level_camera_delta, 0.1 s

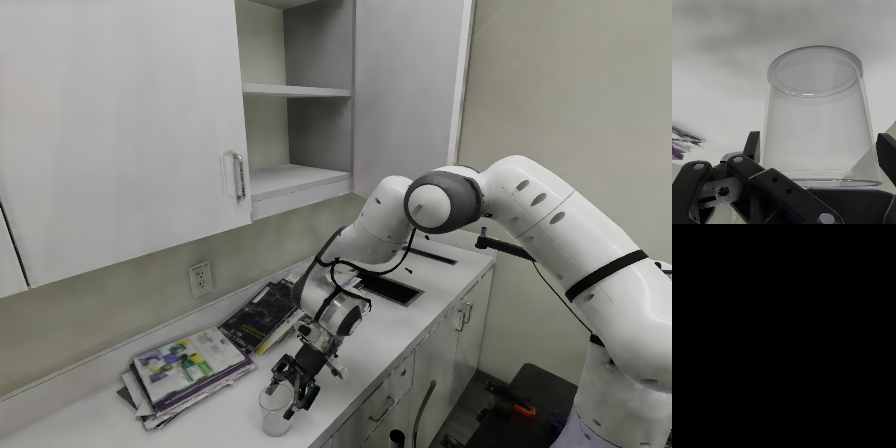R -149 699 635, -61 64 -47, 62 1 -79, 87. Camera 760, 0 33 94, 100 0 0

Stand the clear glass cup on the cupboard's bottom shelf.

R500503500500501497460
